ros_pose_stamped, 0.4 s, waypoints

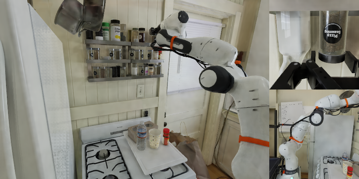R 767 -279 855, 93 -36 -9, 36 93 0, 56. Camera 28 553 659, 74 -64 -23, -65 -76 1
pose: {position: {x: 0.7672, y: -0.2791, z: 0.8555}, orientation: {x: 0.136, y: 0.724, z: -0.126, w: 0.665}}
gripper: {position: 0.0558}

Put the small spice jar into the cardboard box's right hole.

pose: {position: {x: 0.7673, y: -0.2793, z: 0.8546}, orientation: {x: 0.136, y: 0.725, z: -0.125, w: 0.664}}
gripper: {position: 0.0035}
